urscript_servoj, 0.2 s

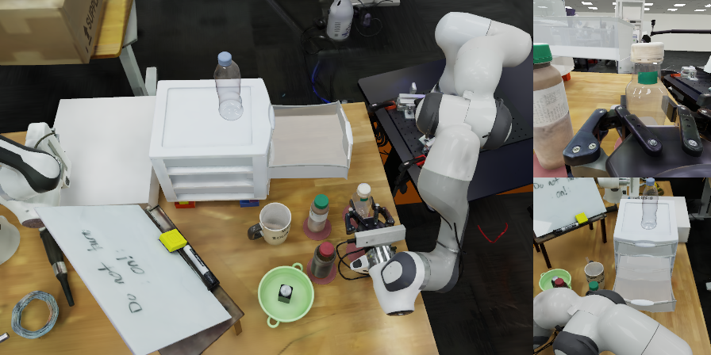R joints 47 74 5 -60 -40 55 -28, 424 238 96, -15 -98 -8, -99 15 3, 55. Camera 888 728 1255, -16 -49 -86, -95 32 0
servoj([0.8172, 1.2844, 0.0787, -1.0550, -0.7043, 0.9671, -0.4906])
rq_move(88)

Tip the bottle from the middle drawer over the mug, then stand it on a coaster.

servoj([0.8301, 1.3056, 0.0645, -1.0377, -0.7101, 0.9615, -0.4683])
rq_move(212)
